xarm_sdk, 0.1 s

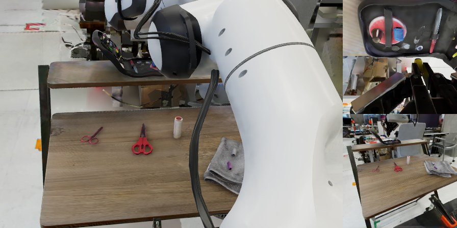R 901 154 200, 51 7 -86, -9 100 2, 11. Camera -254 204 704, 83 -10 -54, -9 -99 5
arm.set_servo_cartesian([900.6, 154.4, 200.3, 178.4, 30.8, -175.5])
arm.set_gripper_position(109)

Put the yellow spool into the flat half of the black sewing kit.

arm.set_servo_cartesian([914.2, 158.9, 168.4, 179.8, 31.8, -174.2])
arm.set_gripper_position(4)
